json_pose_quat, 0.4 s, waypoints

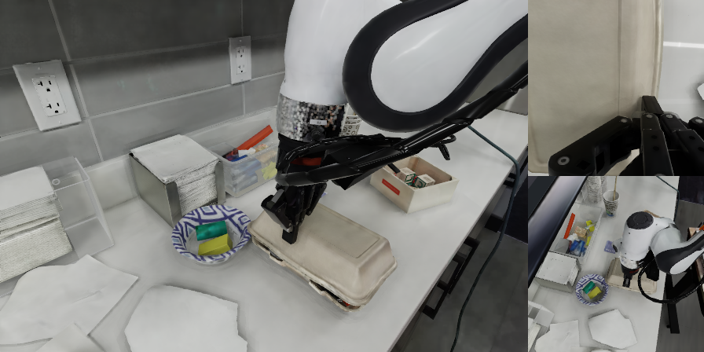R 542 180 99, 2 13 -99, 20 97 13, 1. Camera 393 495 431, 45 -71 -54, -84 -54 1
{"arm": {"position": [0.542, 0.180, 0.099], "rotation": [0.005, 0.099, 0.993, 0.066], "gripper": 0.001}}

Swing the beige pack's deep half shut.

{"arm": {"position": [0.552, 0.186, 0.086], "rotation": [0.006, 0.106, 0.993, 0.059]}}
